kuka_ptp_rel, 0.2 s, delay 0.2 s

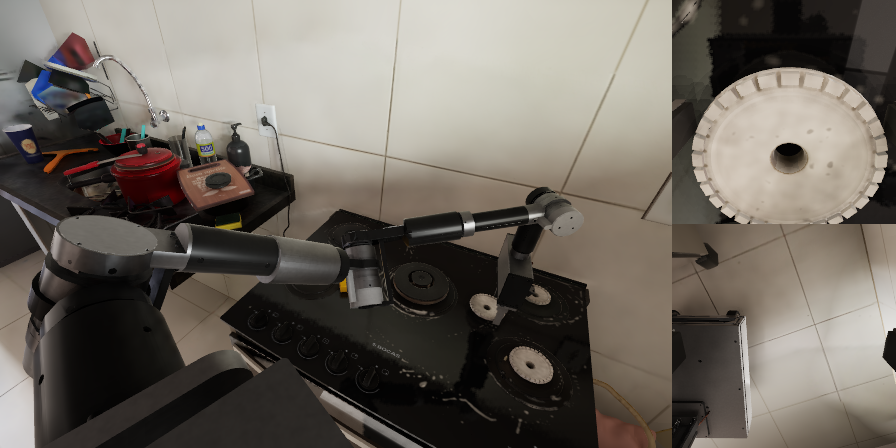R joints 137 -66 -90 -107 36 150 15, 463 -415 104, 4 1 -100, 1 -100 -1, 82. L joints -149 -93 136 -53 -37 100 24, 743 221 33, 0 0 -100, -88 -48 0, 76. Torso joints 553. Base. Head 51 34. Camera 112 57 623, 52 64 -56, 78 -63 1

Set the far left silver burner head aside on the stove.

L: PTP_REL {A1 0.13, A2 -0.01, A3 0.03, A4 0.02, A5 0.05, A6 -0.11, A7 0.00}
L: GRIP(82.0)
